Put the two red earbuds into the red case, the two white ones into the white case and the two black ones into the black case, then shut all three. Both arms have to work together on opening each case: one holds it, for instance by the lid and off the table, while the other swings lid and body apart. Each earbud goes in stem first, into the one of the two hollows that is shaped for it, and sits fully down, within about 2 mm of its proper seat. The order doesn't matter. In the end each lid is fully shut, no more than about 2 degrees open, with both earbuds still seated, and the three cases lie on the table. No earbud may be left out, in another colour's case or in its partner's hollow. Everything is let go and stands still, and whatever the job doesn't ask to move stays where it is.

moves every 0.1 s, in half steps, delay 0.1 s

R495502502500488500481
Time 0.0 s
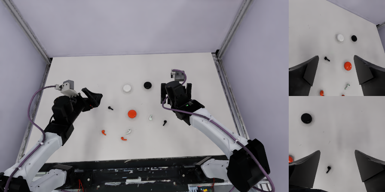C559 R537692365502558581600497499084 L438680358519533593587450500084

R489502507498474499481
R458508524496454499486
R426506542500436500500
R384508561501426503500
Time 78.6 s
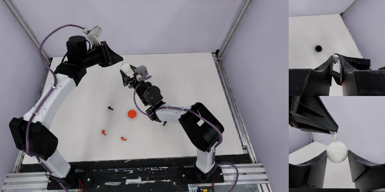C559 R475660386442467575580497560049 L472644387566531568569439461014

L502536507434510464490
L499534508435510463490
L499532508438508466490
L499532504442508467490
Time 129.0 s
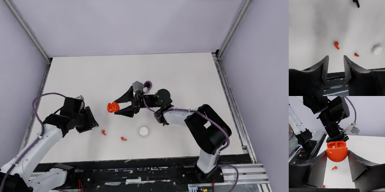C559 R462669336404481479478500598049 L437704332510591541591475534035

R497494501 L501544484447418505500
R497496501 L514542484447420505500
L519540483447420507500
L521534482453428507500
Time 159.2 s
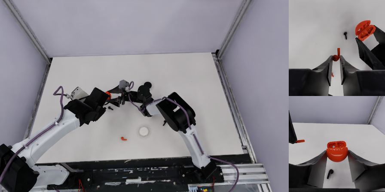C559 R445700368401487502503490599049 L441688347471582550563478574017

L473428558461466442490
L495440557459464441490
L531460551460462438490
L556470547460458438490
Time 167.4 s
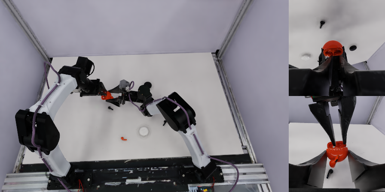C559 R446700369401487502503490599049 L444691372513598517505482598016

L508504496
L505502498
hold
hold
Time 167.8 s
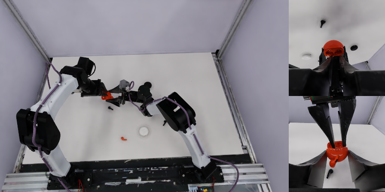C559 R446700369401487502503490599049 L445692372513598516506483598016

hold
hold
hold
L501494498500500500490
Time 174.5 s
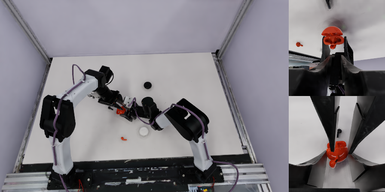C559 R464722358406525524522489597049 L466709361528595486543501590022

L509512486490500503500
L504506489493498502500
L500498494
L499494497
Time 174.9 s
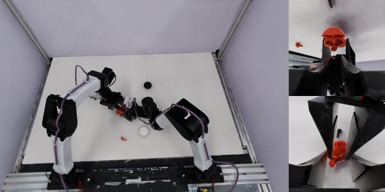C559 R464722358406525524522489597049 L468712360527595483543504590022

L499496497
L499496497
L498496499
L498496499
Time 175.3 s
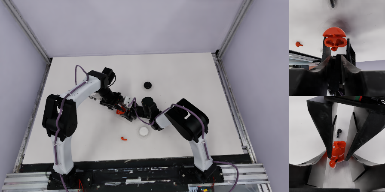C559 R464722358406525524522489597049 L468712360527595482543505590022

L499496502
L499496502
L499496502
L499496502
L499496502
L499496502
L499496502
L499496502
L499496502
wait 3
L505508498499498496500
L509516493498496495500
L511520491498496495500
L511524493499496496500
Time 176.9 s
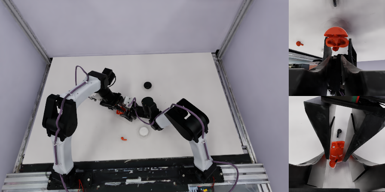C559 R464722358406525524522489597049 L468713358528594480543506590022

L513522500
L512522502
L512518502
L513518500
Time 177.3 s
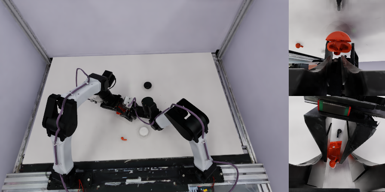C559 R464722358406525524522489597049 L468715358529594480541506591022

L515522499
L514524496
L512520496
L510518497
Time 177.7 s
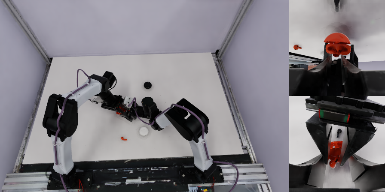C559 R464722358406525524522489597049 L469717358529594481541505591022

L509514499
L507514498
L508514496
L508514496
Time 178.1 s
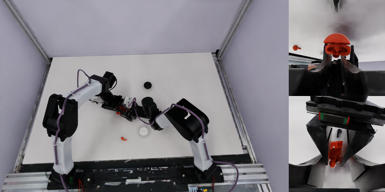C559 R464722358406525524522489597049 L470717358530594482541505591022

L505512498
L504508499
L502506501
L500506500
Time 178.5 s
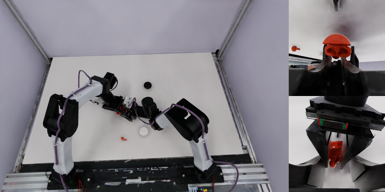C559 R464722358406525524522489597049 L470718358530594482541504591022

L499506497
L499506497
L499506497
L499504497
L499504497
L499504497
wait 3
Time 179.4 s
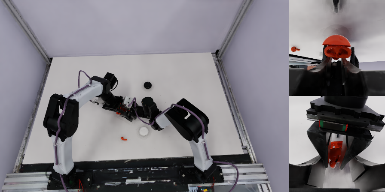C559 R464722358406525524522489597049 L470718358530594482541505591022

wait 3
L500502500
L500504500
L500504500498500499478
L500502500500500500478
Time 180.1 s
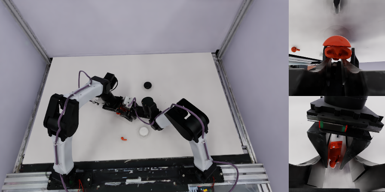C559 R464722358406526524522489597049 L470719357530594482541505591019

L500502500500500500485
L497500501500500500485
L497500501500500500485
L500498500499500497490
L500494500496498492490
L503488497494498487490
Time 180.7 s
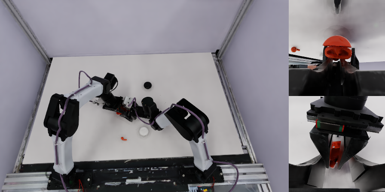C559 R464722358406526524522489597049 L471719357530593481541505591016

L506484494493500483490
L506480494494500487490
L499476496497500490490
L489466502
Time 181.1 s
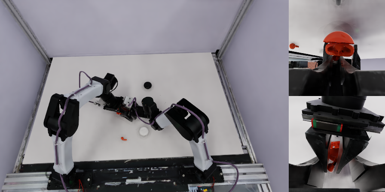C559 R464722358406526524522490597049 L472718356535591479541505591016

L480454508
L470442513
L464430519
L473436518
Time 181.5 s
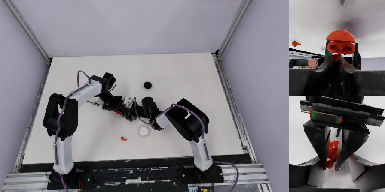C559 R464722358406526524522490597049 L471716356536590477541507591016

L483448513
L490460505
L494464504
L497464508506500496490
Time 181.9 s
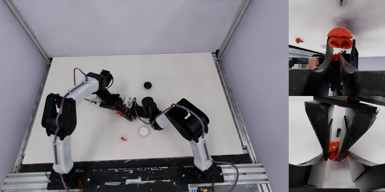C559 R464722358406526524522489597049 L468713357536590476541508591016

L497464509506500496490
L497466509508500496490
L497470509507500498490
L498478506
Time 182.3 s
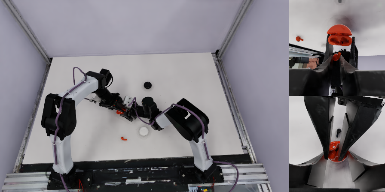C559 R464722358406525524522489597049 L468711358537590477541507591016

L499488504
hold
L499506497
L500506500
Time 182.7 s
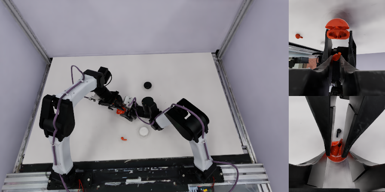C559 R464722358406525524522489597049 L468708358537590479541504591016

L500506500
L500506500
L500506500
L500506500
L500506500
L500506500
L500506500
L500506500
L500506500
L500506500
L500506500
L500506500
L485494501
L471482505
L444468508
L422454511
L425458504508510494490
L435466492518522491490
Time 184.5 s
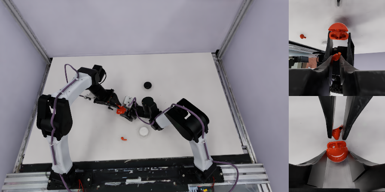C559 R464722358406525524522489597049 L460705361538590479539505592015

R512484502500502500490 L442492461532540481490
R526470505500504500490 L440512435545552475490
R545442505 L443542421554560468490
R559428501499506497490 L451560434565562465490
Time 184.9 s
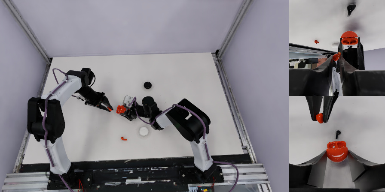C559 R465718359406524525523488597049 L450707354541589481552495585015

R560438498495504496490 L474560466565558465490
R549460487492500493490 L491554489562552469490
R532502481486496491490 L504546514551536475490
R517536474483494488490 L508548520538524481490
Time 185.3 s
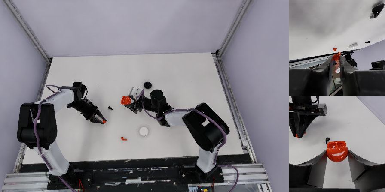C559 R472701363407518532529484594049 L445716344549586488568471567015

R511552474483494488490 L507544515524512487490
R510548478485494488490 L506544513514508490490
R507542481489494490490 L506536506507504492490
R506536483490494492490 L504528506505502493490
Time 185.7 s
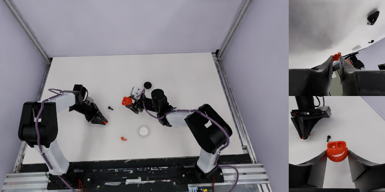C559 R474702362407521530528486595049 L445722345551586494571462559015

R505532485492496493490 L506518502505502493490
R506524489493498495490 L506510500503502492490
R504516495 L504508499503502492490
R500508500 L505506498500502494490
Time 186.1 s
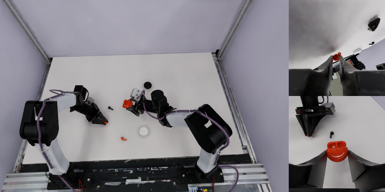C559 R474706359407525528526489596049 L445723346551586495571460558015

R499504502 L505506498500502494490
R499504502 L506506496500502494490
R499504502 L503506497500500494490
R499504502 L503504497
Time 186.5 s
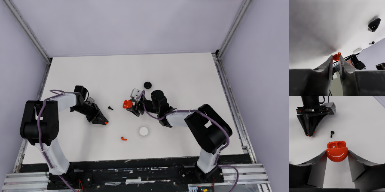C559 R474706359407525528526489596049 L446724346553585495571459557015

hold
hold
hold
R499496502
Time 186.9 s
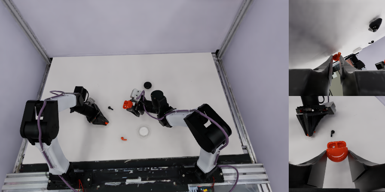C559 R474707359407526527526490596049 L446724346554584495570458557015

R499496502
R499496502
R499496502
R499496502
R499496502
R499496502
R501496503
R499496502
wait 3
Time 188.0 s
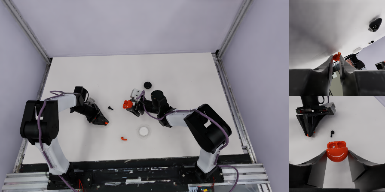C559 R474707359407525527526490596049 L446724346554584495570458557015

hold
L498502499
L498504499
L498504499500500500514
L500504500500500500508
L499502502500500500507
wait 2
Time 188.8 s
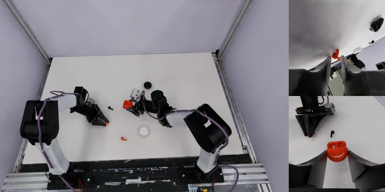C559 R474707359407525528526489596049 L446725345554584495570458558023

hold
hold
L496496499502500501510
L492490497502500501510
L489480494502500501510
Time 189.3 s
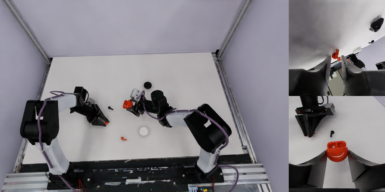C559 R474707359407525528526489596049 L446724345555583495570457558028

L484472490
L485458488
L488444492502502505500
L494446494512504515500
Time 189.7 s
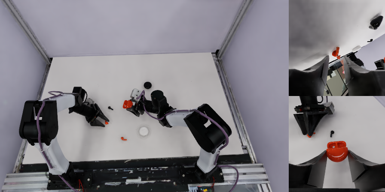C559 R474707359407525528526489596049 L445723345556583495569457559034

L496456499521504524500
L496464505537502538500
L497474501548500551500
L499480504554498559500
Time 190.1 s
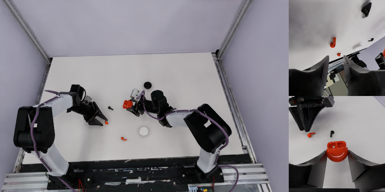C559 R474707359407525528526489596049 L445717343548587502574458554034

L496482518561494561500
L491482531565492563500
L488484534567488563500
L487480538569486564500
